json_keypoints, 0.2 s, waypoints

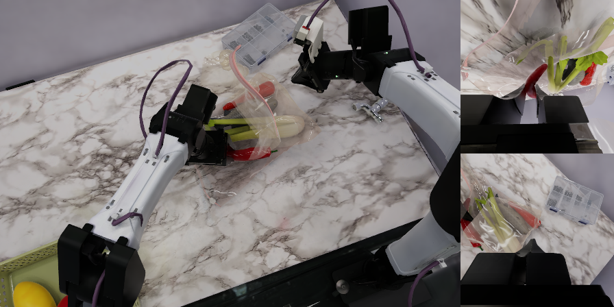R 472 -286 134, 59 56 -58, 70 -71 4, 0. L 369 -75 53, 3 -28 -96, 90 -41 15, 22. Camera 143 -10 743, 31 -10 -95, -33 -94 -1
{"right": {"points": [400.5, -352.4, 203.8, 464.8, -278.6, 133.7, 478.9, -292.7, 134.6]}, "left": {"points": [364.9, -41.5, 168.5, 387.9, -83.5, 56.5, 350.2, -66.5, 50.2]}}

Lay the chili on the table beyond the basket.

{"right": {"points": [396.6, -347.7, 199.3, 457.2, -271.5, 128.4, 471.5, -285.6, 128.3]}, "left": {"points": [358.5, -32.8, 186.6, 372.9, -72.1, 73.7, 355.1, -63.6, 70.3]}}
